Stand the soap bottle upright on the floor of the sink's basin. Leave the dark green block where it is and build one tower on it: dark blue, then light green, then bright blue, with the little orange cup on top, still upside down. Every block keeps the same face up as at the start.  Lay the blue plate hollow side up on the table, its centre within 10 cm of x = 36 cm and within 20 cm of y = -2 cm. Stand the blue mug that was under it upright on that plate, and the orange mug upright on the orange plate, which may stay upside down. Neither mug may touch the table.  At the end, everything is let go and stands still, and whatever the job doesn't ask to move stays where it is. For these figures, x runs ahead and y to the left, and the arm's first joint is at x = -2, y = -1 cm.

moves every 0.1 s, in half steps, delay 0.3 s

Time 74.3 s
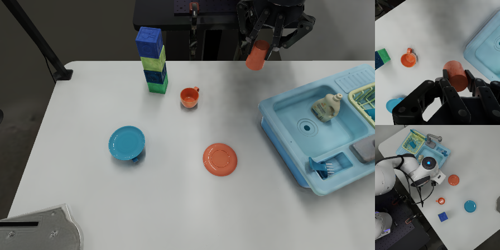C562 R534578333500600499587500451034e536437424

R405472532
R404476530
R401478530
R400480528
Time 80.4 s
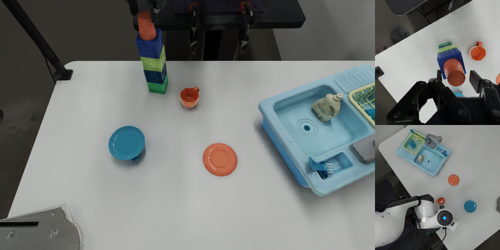C562 R472573357499600502588502453053e515434437

R505518439506478545500
R501548430506478550494
R495568422506478552494
R491582420508478551493
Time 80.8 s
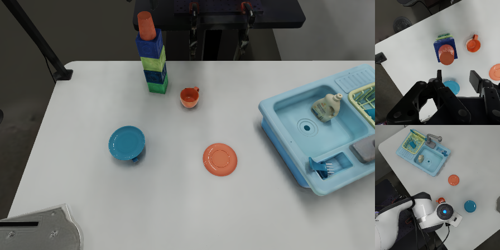C562 R474563350492600499591507460053e512434444

R490590418506478550500
R488594419504478546500
R490596421503478545500
R491598423503478545500
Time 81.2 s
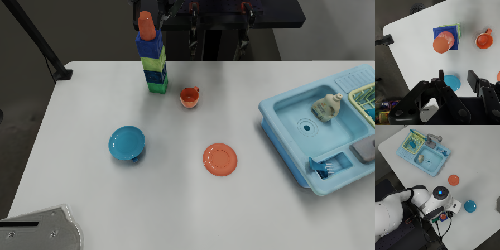C562 R476569342473596499592526472045e521435431

R492600424503476545500
R495602425504474546495
R498604425504474546495
R496606426504474546494
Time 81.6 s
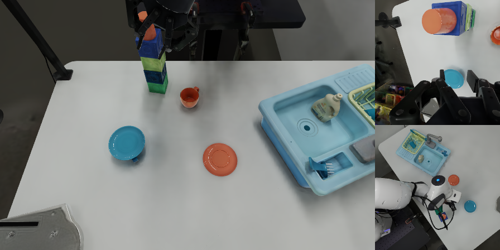C562 R476579332455589497588544483044e534442413

R493606426501472546500
R492606427501470546500
R489602431502470543500
R490584448500478534500
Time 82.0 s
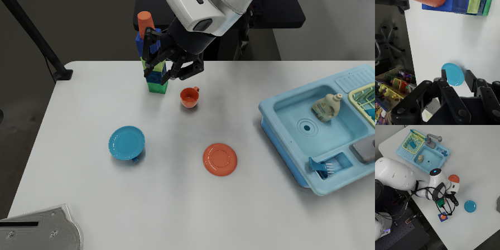C562 R477590323439579493579561495038e550456399

R490578455501480529500
R490572463500482524500
R491568467501482522500
R493564473501484519500
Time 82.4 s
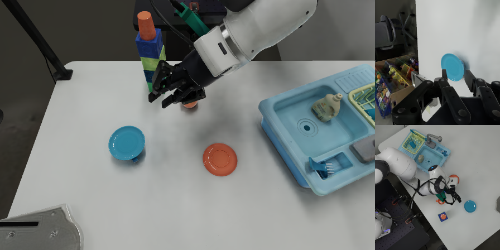C562 R478600315426566487566575504037e565475391

R493558483501488514500
R495554489501490512494
R493550493500490510494
R492550496500492510500
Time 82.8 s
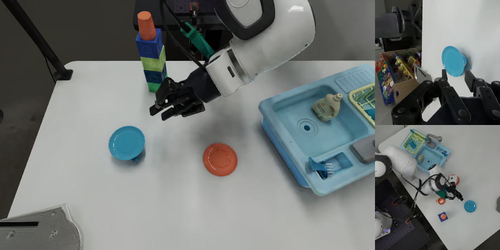C562 R478605309421558482558581509037e572486389

R492550499501492509500
R493552500501492509500
R494552502501492509500
R492546506500494507500
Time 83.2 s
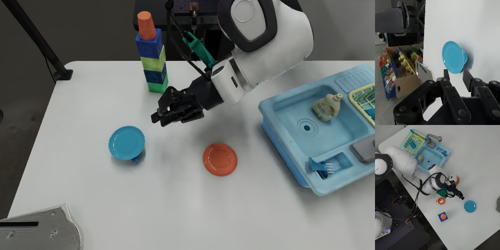C562 R478608306419555480553584511031e574492388

R493542510501496504500
R491538514
R491536514
R492536516
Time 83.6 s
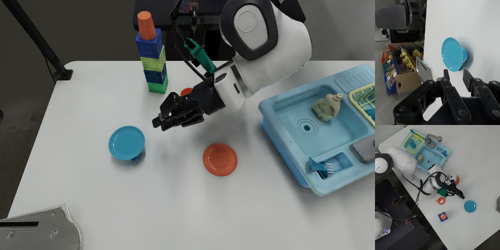C562 R478610304418552477550585513031e576496388

R492536516
R493536515
R498532511
R502522506
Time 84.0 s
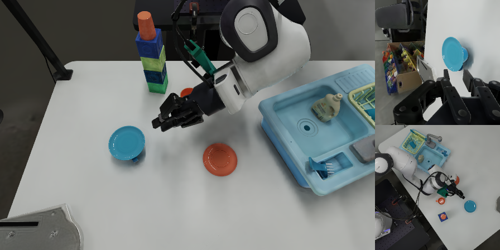C562 R478610305417551477549586513031e576498388

R503512500
R503502498
hold
hold
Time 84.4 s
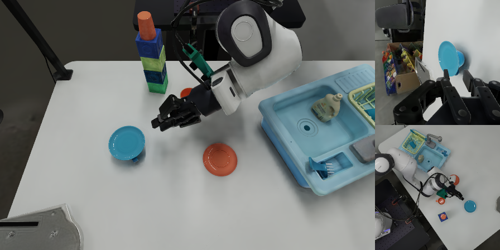C562 R477614306417550477548586514031e577501388

hold
hold
hold
R502498503
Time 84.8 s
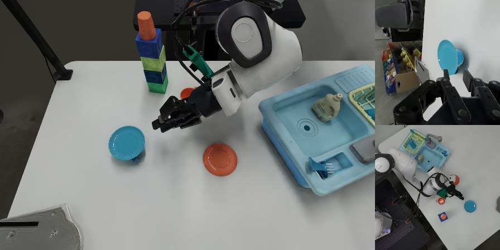C562 R477615306417551476549586514031e577502387

R504498502
R502498503
R502498503
R501500504
R499500506
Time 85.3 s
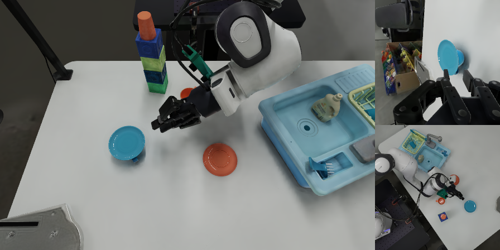C562 R477614306417551476549586513031e576502387

R499500506
R499500506
R499498506
R490510503
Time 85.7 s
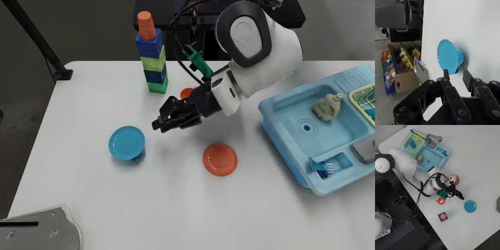C562 R477614306418552477550586513031e576501387

R480520500
R465536493
R456544487
R459544481
R460544475500494503500
R466540473498494504500
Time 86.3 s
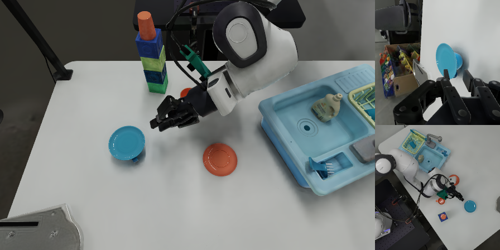C562 R475616307418552478551585513031e574502386

R470536472498494504500
R474532474498494504500
R477530475498494504500
R484524477498496504500
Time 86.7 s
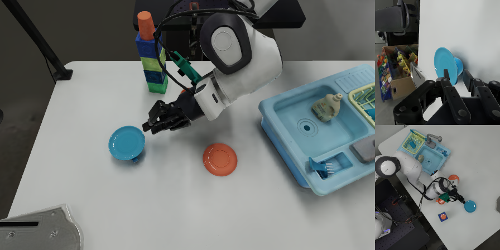C562 R470620307418553479552585513031e571505383

R484524477498496504500
R482524479498496504500
R480524480498496504500
R484522482498496504500
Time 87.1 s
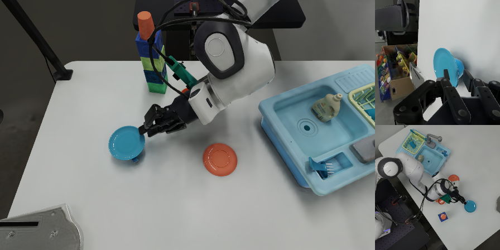C562 R467623306418553479551585514031e569508382

R488520484498496504500
R493518483497496502500
R495518484497496502500
R495516484
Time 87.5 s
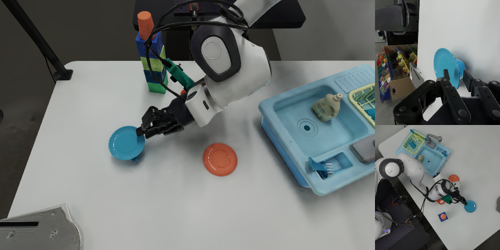C562 R465623305418553479551585514031e568509381

R493514487
R491510491497498502469
R493502493497498502469
R495496496497500502471
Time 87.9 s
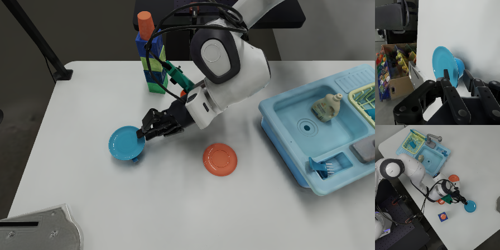C562 R465625304418553478551585514031e568511381

R499492498498500501481e499494498
R503492500498500501491e500490500
R507496503
R508500504
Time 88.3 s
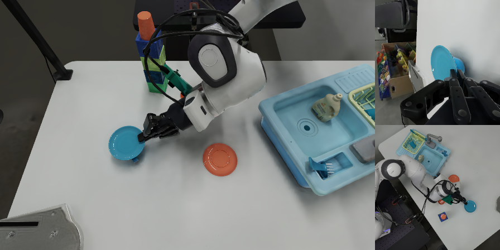C562 R464626303418552477550586514006e568514381

R508500504
R506500505
R505500506
R505500506
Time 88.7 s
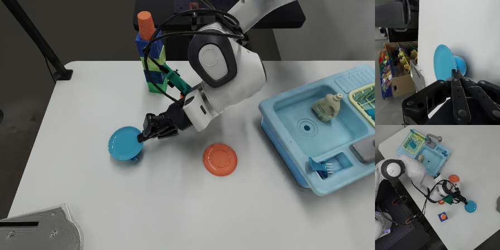C562 R464626303417551476549586513003e568514381

R505500506
R505500506
R503502508
R500502507
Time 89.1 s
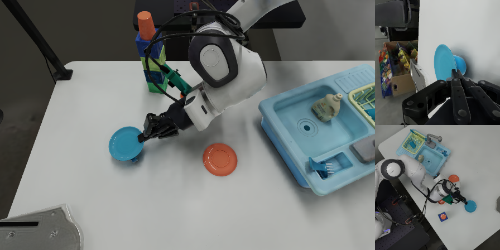C562 R464626302417551475549586514003e568514381

R499502508
R497502507
R497504507
R496504505
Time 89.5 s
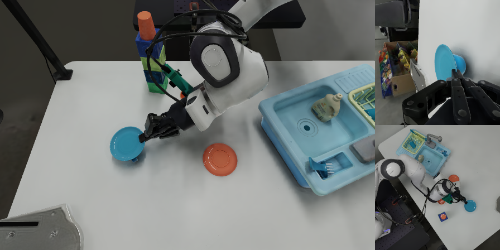C562 R465625302417551476549586513003e568514381

R498504504
R497504502
R497504502
R504484505
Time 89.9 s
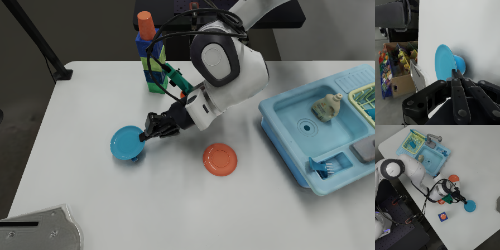C562 R465625303417551476549586513003e568512381

R509464509
R537432520502500496497
R564398530
R586384537504498495497
R595378545504498495497
R588394550
R578410552503500498497e550402572
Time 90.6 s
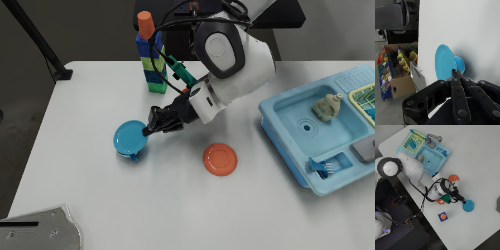C562 R469620306419553477552585513003e570506383

R570430553
R565444549502500499497
R565458545
R565466542
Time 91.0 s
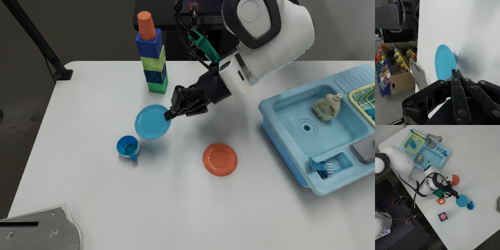C562 R485610313421557477555582515003e577490391

R567478541498504501497
R568488539497504500497
R569494537496506498497
R566496536494506499497
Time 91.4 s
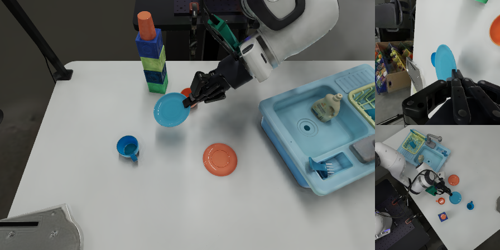C562 R496608320423559477557580518002e582483399

R565496535494508499497
R565498535494508499497
R565498535492508499497
R563500533492508499497
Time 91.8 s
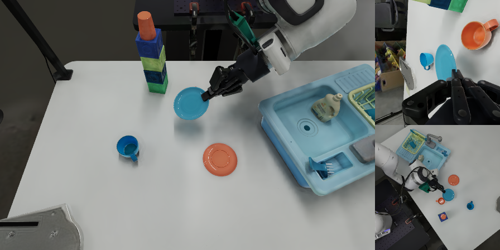C562 R509612327425562478558579521002e586481405

R561506533492508499497
R557512530493508500497
R549524526493508500497
R536530519493508500497
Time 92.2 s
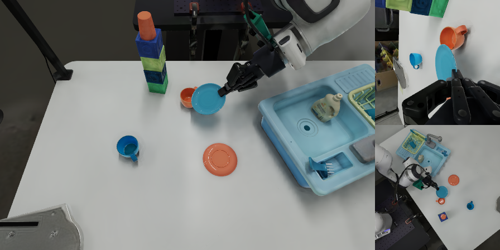C562 R521616334426564478560577522002e588479409

R519524506491508501497
R504524492491508504497e527544510
R494524482489508505497
R491528477489506508497
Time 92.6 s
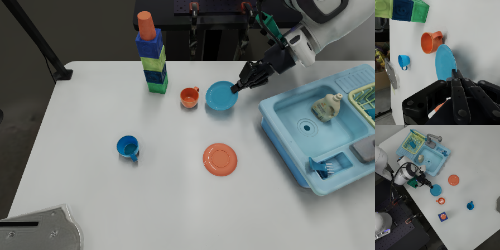C562 R531622341428567479563575523002e590479412

R488528474490504510497
R486526473489504508497
R483518470489504508497
R480514470489506508497
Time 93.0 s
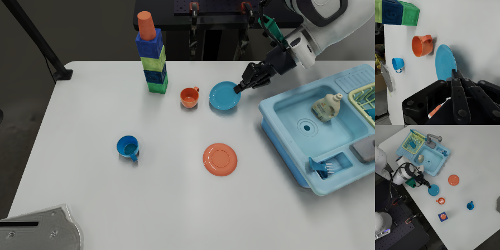C562 R534626343429568481564574522002e591481412

R482514469489506505497
R480516470489506505497
R480518470489506505497
R479514471489506505497
